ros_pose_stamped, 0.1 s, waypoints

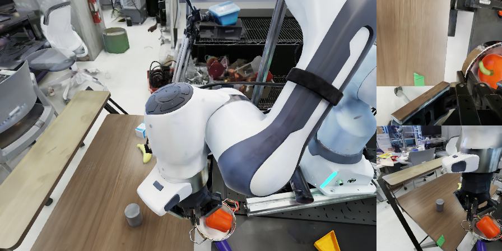R 375 243 119, -13 3 -99, -98 -13 13, 8. Camera 361 471 626, 10 -73 -67, -99 -13 0
pose: {position: {x: 0.3751, y: 0.2433, z: 0.1187}, orientation: {x: 0.750, y: -0.658, z: -0.059, w: 0.034}}
gripper: {position: 0.0082}

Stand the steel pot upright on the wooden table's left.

pose: {position: {x: 0.4606, y: 0.2642, z: 0.0820}, orientation: {x: 0.769, y: -0.635, z: -0.069, w: 0.045}}
gripper: {position: 0.0000}
